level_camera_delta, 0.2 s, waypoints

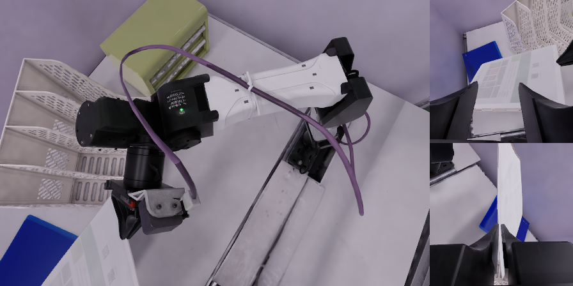R -147 408 -47, -12 25 -96, -74 -66 -8, 5. L -180 276 -203, -73 37 57, 67 21 72, 59. Camera 736, -1 97 25, 100 1 0

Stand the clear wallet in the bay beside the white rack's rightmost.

R505508506499494493495 L514494501481518518501
